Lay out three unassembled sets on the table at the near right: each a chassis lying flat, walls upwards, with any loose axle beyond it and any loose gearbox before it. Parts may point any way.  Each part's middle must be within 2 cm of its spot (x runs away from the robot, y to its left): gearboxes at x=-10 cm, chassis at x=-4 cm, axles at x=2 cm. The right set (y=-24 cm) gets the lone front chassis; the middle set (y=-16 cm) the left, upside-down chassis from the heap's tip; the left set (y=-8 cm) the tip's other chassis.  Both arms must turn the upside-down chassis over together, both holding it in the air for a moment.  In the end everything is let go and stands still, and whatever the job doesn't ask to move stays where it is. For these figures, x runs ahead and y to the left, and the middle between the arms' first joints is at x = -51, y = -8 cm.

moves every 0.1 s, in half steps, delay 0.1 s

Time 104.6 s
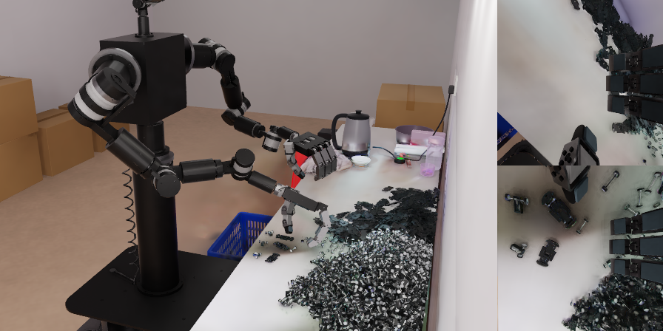C520 R544712664462589476432491573067e433650646 L563693751512599507593491463046e482657854

R538516516497492497500
R517512504
R504500500
hold
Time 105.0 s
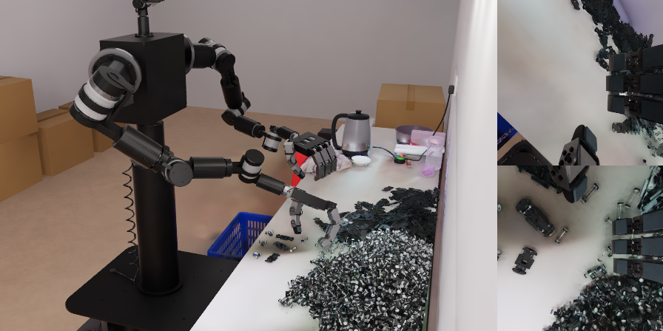C520 R551714667466590473429493570070e440645648 L563693751512599507593491463046e482657854

hold
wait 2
R497506499
R493514498
R496516500
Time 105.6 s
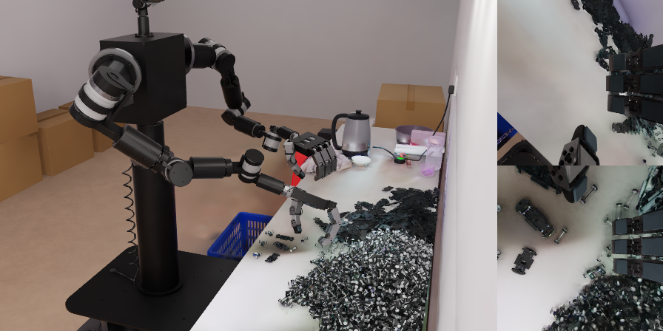C520 R550715668466590473428494569070e440645648 L563693751512599507593491463046e482657854

R498514501
R494508502
R489502504
R481502505
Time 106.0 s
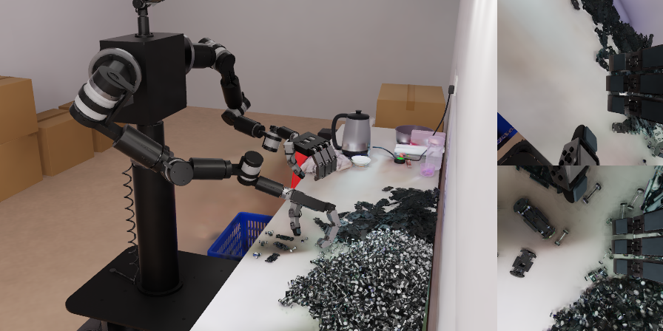C520 R550717668467590472428495569070e439646648 L563693751512599507593491463046e482657854

R474502505
R472504504
R472504504
R471502502
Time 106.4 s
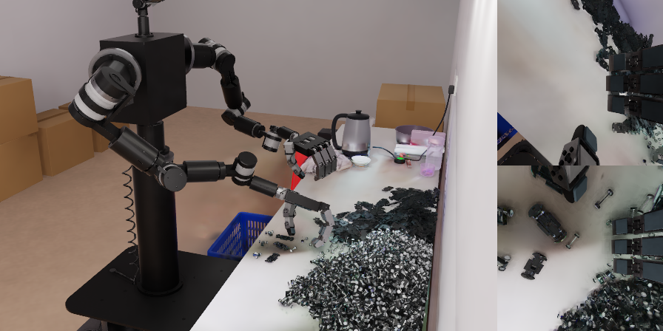C520 R545717669467590472428494569070e434649648 L563693751512599507593491463046e482657854

R473502502
R474502503
R474502503
R489488500501498497500e487512483
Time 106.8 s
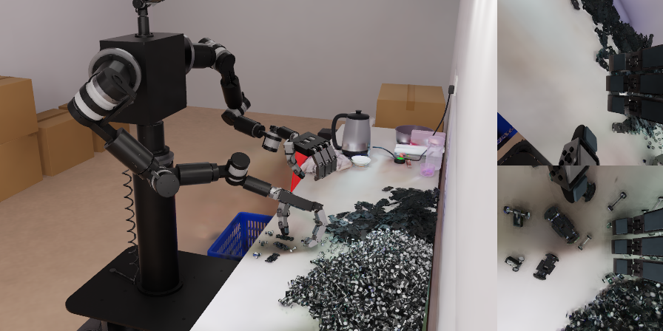C520 R539717670466590472428494569070e429653646 L563693751512599507593491463046e482657854

R507476495503498497500e499508479
R524488489510488486492
R531504486517478477492
R534514477519472471492
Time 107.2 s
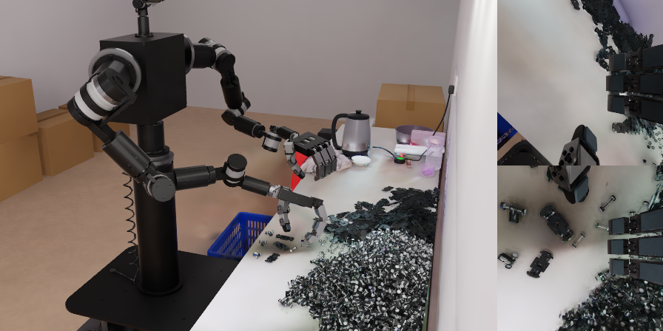C520 R542714669475594476423496564062e427656640 L563693751512599507593491463046e482657854

R533512475516476475490
R522510479508480482500
R517510483505484485495
R521506482503486484500
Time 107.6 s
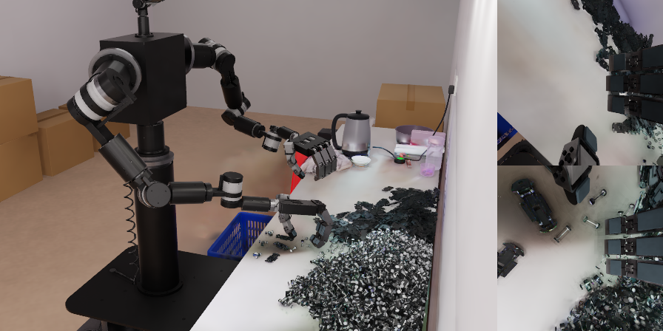C520 R547717667494599488414501551051e425658628 L563693751512599507593491463046e482657854

R515502482498492490500
R507498489494498496500
hold
hold
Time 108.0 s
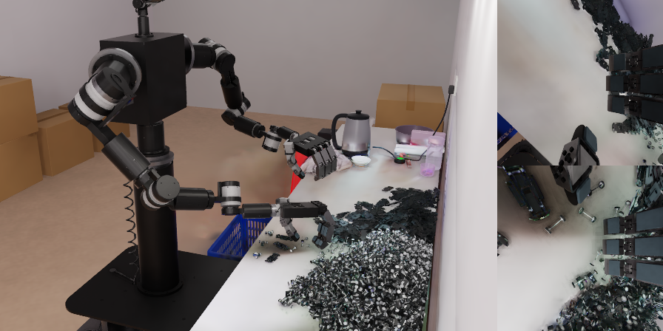C520 R549717664500599488412506547049e429657620 L563693751512599507593491463046e482657854

hold
hold
R501506497498488501500
R500510496494476502500
R501512487490476502500
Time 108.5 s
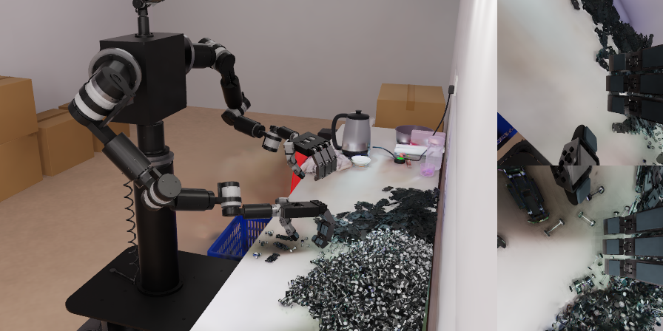C520 R549718665500599488409505541049e431656618 L563693751512599507593491463046e482657854

R502512489492480501500
R502514493494490500500e513492495
R502516495e502502516
R501510502
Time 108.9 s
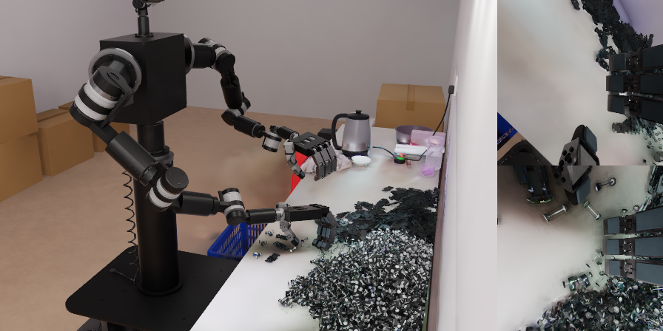C520 R549720663501599483405506531049e435654612 L563693751512599507593491463046e482657854

hold
hold
hold
hold
R497502499500500500495
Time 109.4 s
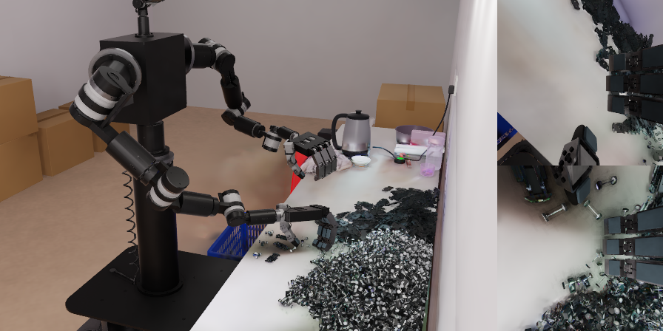C520 R550721663501598483405507531049e435654614 L563693751512599507593491463046e482657854

R496506500501500502495
R497506499501500502496
R502504499501500504495
R504504499
